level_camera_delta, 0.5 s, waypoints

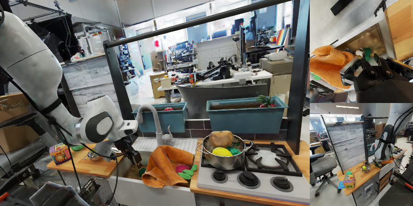R -175 449 554, 19 98 8, -66 7 75, 41. Camera 537, -6 31 95, 98 20 0

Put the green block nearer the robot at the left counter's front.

R505538504503501498501
